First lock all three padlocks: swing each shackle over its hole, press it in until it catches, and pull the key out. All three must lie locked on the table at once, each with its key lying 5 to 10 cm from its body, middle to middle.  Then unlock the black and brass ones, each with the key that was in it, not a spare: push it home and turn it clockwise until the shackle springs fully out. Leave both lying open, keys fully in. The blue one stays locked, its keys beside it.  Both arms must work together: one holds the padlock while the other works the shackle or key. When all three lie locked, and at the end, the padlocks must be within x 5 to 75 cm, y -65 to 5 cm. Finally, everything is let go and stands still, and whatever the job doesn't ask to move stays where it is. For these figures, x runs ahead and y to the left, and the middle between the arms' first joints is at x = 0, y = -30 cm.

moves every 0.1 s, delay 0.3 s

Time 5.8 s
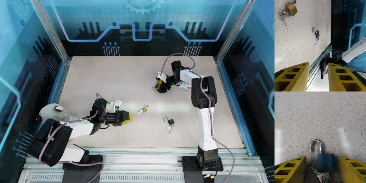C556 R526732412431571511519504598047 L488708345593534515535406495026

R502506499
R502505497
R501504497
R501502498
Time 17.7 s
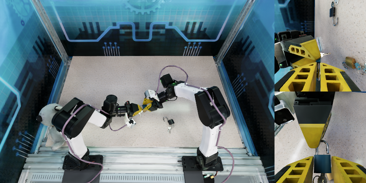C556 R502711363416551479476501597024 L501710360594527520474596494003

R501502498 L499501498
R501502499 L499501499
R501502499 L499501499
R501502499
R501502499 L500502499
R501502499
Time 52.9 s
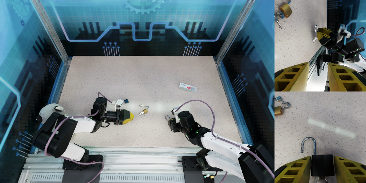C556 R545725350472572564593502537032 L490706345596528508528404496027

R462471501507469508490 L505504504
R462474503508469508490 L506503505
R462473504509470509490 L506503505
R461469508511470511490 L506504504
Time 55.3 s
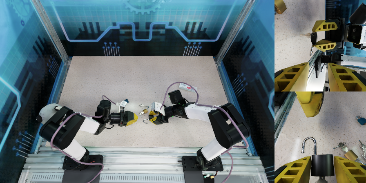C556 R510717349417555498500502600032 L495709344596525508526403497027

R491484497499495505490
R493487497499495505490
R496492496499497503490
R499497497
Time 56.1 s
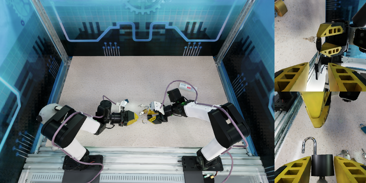C556 R508713347415552493493503600032 L496709345596525510525403497027

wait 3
L504501499507502500500
L507502499513503501500
L510502499519504502500
L511500501524504502500
L512499504523504501500
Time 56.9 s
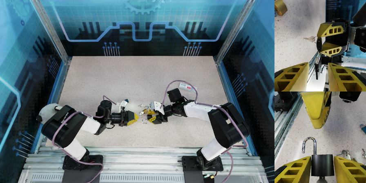C556 R508713347415552492493503600032 L496709344596525509526403496027

L512498506520503500500
L511496508516501500500
L512492510513500498500
L512491511510500498500
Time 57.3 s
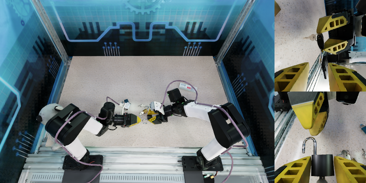C556 R508713347415552492493503600032 L499712342596527507528406480027

L512492511508499498500
L512493510507499498500
L510492509506499498500
L508492509505499498500
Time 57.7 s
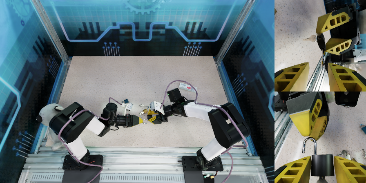C556 R508713347415552492493503600032 L501713342596527508528408474027

L505491509505499497500
L505491508505499498500
L504491508504499498500
L504491508504499498500
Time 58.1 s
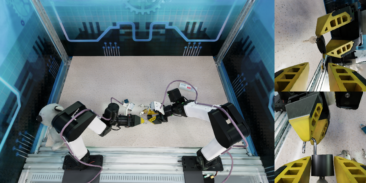C556 R508713347415552492493503600032 L503714342596527508528408472027

L503492506504500498500
L502495504503500499500
L501497502
L500498501
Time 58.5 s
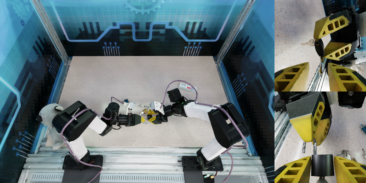C556 R508713347415552493493503600032 L504713344596526509528408471027

hold
hold
L500499500500500499481
L500499500500500499481
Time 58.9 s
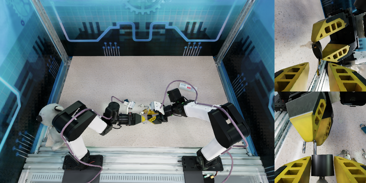C556 R508713347415552493493503600032 L505712344596525510527409469027

L500499500500500499491
hold
hold
hold
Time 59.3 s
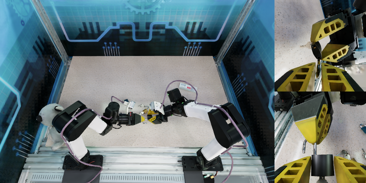C556 R508713347415552493493503600032 L505711344596525510527409468007

L499500500521505502500
L499500500544511504500
L499500499563516506500
L500500499573518507500
L500500498577520508500
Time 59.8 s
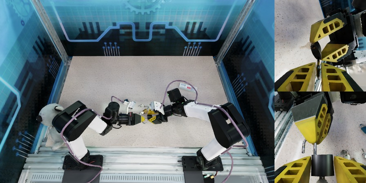C556 R508713347415552493493503600032 L505711344596525510526412460006

L500500498580520508500
L500500498581521508500
L500500498581521508500
L500500497581521508500
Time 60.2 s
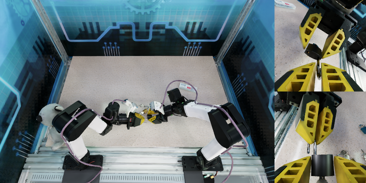C556 R508713348415552493493502600032 L505711345597523510519457412006

L500500497581521509500
L499501497581521509500
L499501496581521509500
L499501496581521509494
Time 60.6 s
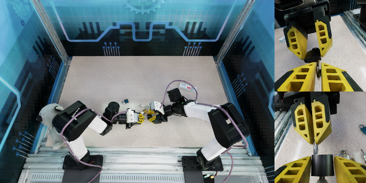C556 R508713348415552493493502600032 L505711345597523508503523403006

L499501496581521509494
L499502496558516507500
R500501498 L499502496538511504500
R500501498 L499502496520507503500
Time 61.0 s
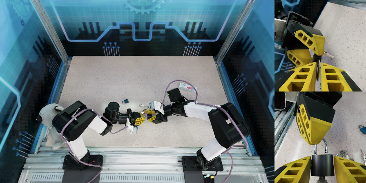C556 R508713348415551494493501600032 L505711345597524507481588456005

R500501498 L499502496511504502497
R500501498 L500502496506503501497
R500501498 L499502496503503501497
R500501498 L499502496
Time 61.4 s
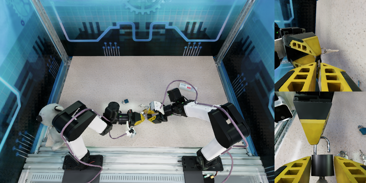C556 R508712348414551494493501600032 L505711345597525506475597494004

R500501498 L499502496
R501501498 L500502496
R501501498 L499502496
L499502496
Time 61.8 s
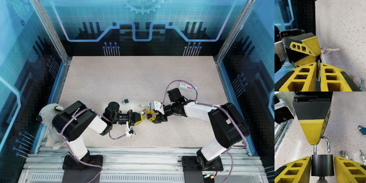C556 R508712348414551494493501600032 L505711345597525506475597500004

L499502497
L499501497
L500501497
L500501497
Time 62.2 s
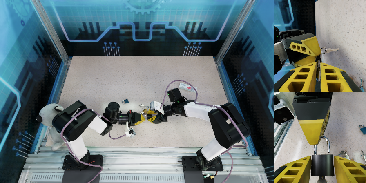C556 R508712348415551493493502600032 L505711345597525506475597500004

L499501498
L499501498
L499501498
L500501498
L499501498
L499501499
L499501498
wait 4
R498498501502499502490 L502502499496500500497
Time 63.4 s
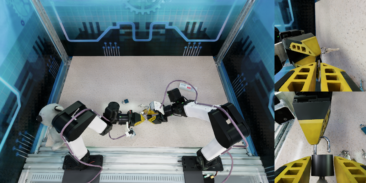C556 R508713347415551493493503600032 L505711345597525505475597499004

R496495500502498503490 L504502498494499499497
R493490500503497505490 L507502498494500499497
R491487499504496507490 L509502497496501500497
R488482499505494509490 L511502496497502500497
R485477498506493511490 L513503495498502500497
R482472498508491514490 L514502495503504500497
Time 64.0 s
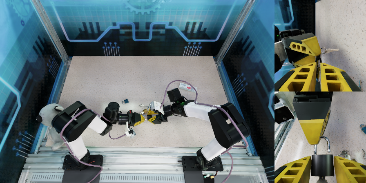C556 R508713347415551492493504600032 L505711345597525505475597496004

R480466497510489516490 L514502494508506500497
R479463497511488518490 L514502494503505499497
R477459496512487519490 L515502493498504499497
R475456495512486521490 L515501493492504499497
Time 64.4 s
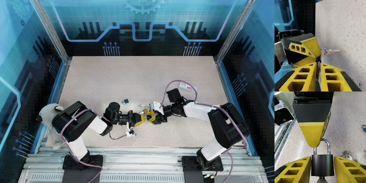C556 R507712346415551491493505600032 L505711344597526505475597495004

R473452494513485522490 L516501492487503498497
R471448493514483524490 L517501491493505499497
R469443492516482526490 L518501490500507499497
R469444493516482526490 L518501491505507500497
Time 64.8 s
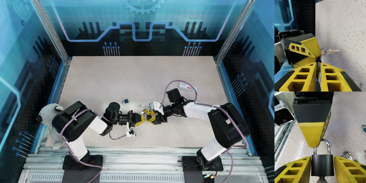C556 R507712346415551491493505600032 L505711344597526505475597496004

R470444493516482526490 L518501491509508500497
R470444493516482526490 L518501491505507499497
R471444495516483526490 L516501493499506499497
R471444495516483526490 L516501493495505499497
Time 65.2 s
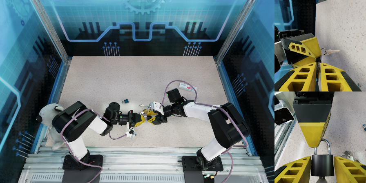C556 R507712346415551490492506600032 L506711343597525504475597494004

R471444495516483526490 L516501493491504499497
R474450497515485523490 L515501494496504499497
R477456499513487520490 L514501496501505499497
R483468502511491515490 L511501499502503499497
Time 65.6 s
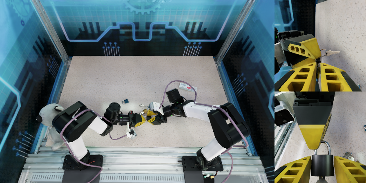C556 R507712346414551490492506600032 L506711343597526504475597494004

R489477505509494511490 L508502501502502500497
R489479505509495510490 L508502501
R494486505507497507490 L507502503502501500497
R498492506506499504490 L505502504502500500497
R500496507505500502490 L504502505
R502500507504501500490 L503502505502499500497
R503501506504501500490 L503502506
R503501506504501500490 L503502506502499500540
R502501506504501500490 L503502506502499500540
R502500506503501500490 L503502506502498500540
R502500505 L503503508502497500515
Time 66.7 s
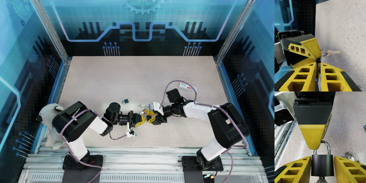C556 R507712346414551490492506600031 L506711343597526504475596493004

R502499504 L503503508502497500508
R501499504 L503500508503497500500
R501499503 L503495508504497499500
R500499502 L503493508504498498500
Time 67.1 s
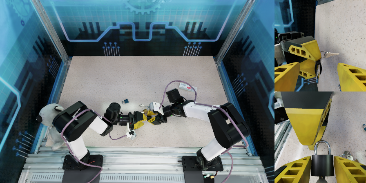C556 R507713346415552491492504600031 L506712342597526502474596492057

L503494506482493496500
L502496504459488495500
L500499502439484494500
L500500500428483493500
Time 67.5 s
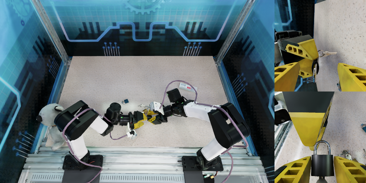C556 R508713347415552492493504600031 L506712344596526504474596491057

L500500500423482493500
L500500500421481493500
L500500500419481492500
L500501499418481493500
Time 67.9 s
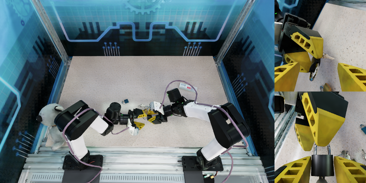C556 R507713347415552493493503600031 L507712345597524505484580442057

L500502501440484501500
L500502503461490509500
L500502504478494516500
L498503502486497520500
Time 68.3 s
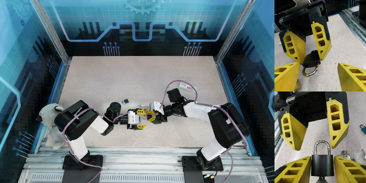C556 R507713347415552493493502600031 L507712345597523507502522402057

L495510499489498524500
L492517497490499527500
L490518495491500528500
L489516495493500527500
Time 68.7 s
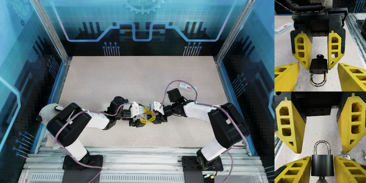C556 R507713347415552493493502600031 L509708349594533508508503400057

L488514493494500521500
R498498499 L487513492496500515500
R498498499 L487512491496500510500
R498498499 L489509491497500507500
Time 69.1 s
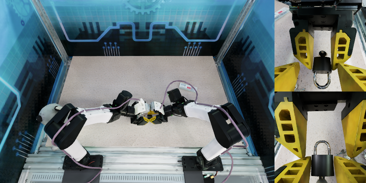C556 R508713348415552493494503600031 L510710350586550506507499400057

R498498499 L492504493498501505500
R498499500 L493502493498501504500
L495500494498501502500
L497497496
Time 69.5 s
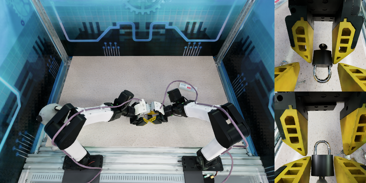C556 R508713347415552493494503600031 L509713350581559506509499400057

L499496498
L500497499
hold
hold
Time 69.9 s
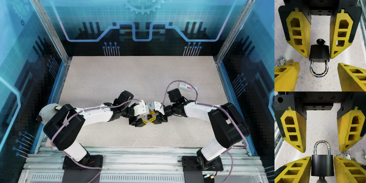C556 R508713347415551493493503600031 L507714348578562505508497400057

hold
L501499500500500499460
L501499500500500499460
L501499500500500499462
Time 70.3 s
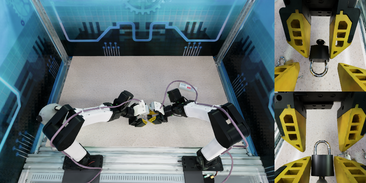C556 R508713347415551493493503600031 L507713348578562505508497400057

L501499500500500500475
L501499500500500500476
L501499500500500500476
R500499501500500500514
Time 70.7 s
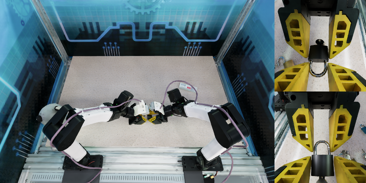C556 R508713347415551493493503600031 L507713348578562504508497400026

R500499501500500500513
R500499501500500500512
hold
R502503498
R502503498
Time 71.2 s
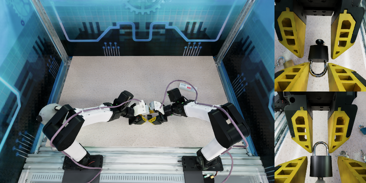C556 R507712348414551493493502600043 L507713348578562504508497400026

R507504498499500496500
R512505498499500492500
R515506497499500490500 L500499502
R514506497500500491500 L500499502
R516507497500500490500
R517507498500501490500
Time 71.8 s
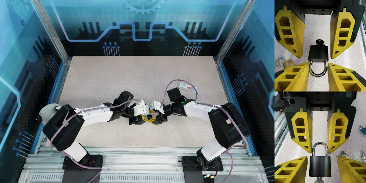C556 R508712348415552492492502600043 L507714348578562504508497400026

R518505500501501489500
R519505500501501489500
R519504499501501489500
R516503499501501491500
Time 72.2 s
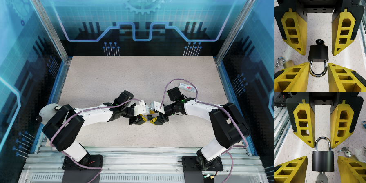C556 R510713347418557491491504600043 L507713348578562504508497400026

R513502498501501493500
R511501498501501494500
R510500499501501495500
R509499500501501496500
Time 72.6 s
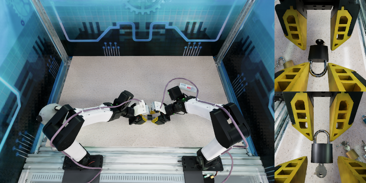C556 R512714348421561491491503600043 L507713348578562504508497400026

R508499500501501496500
R507499500501501497500
R505500499
R503501499
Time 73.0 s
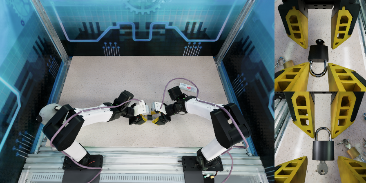C556 R513715347423563491492504600043 L507713348578562504508497400026

hold
hold
hold
hold
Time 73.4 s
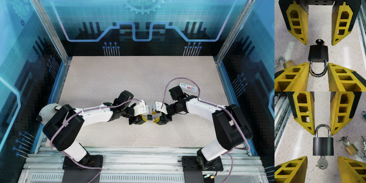C556 R515714347424565492492503600043 L507713348578562504508497400026

R499500500500500500495
R499500500500500500495
R499500500500500500494
R499500500500500500494
R499500500500500500494
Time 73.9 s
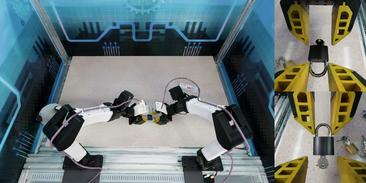C556 R515714347424565492492503600041 L507713348578562504508497400026

R500500500500500500494
R500500500500500500494
R500500500500500500494
R500500500500500500494
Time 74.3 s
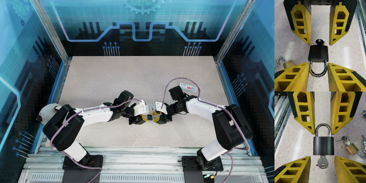C556 R515714347424565492492503600032 L507713348578562504508497400026

R500500500500500500494
R500500500500500500494
R500500500500500500494
R500500500500500500494
